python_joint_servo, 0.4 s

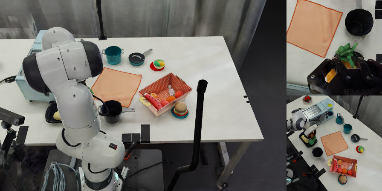R joints -20 -1 41 -142 -26 137 -52, 446 109 160, 8 -31 -95, -100 -4 -7, 41. Camera -450 -179 1157, 65 -1 -76, -2 -100 0
arm.servo_j([-0.349, -0.013, 0.709, -2.479, -0.457, 2.391, -0.900])
arm.gripper.move(0.041)

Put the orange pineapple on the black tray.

arm.servo_j([-0.288, 0.099, 0.749, -2.420, -0.539, 2.341, -0.691])
arm.gripper.move(0.002)
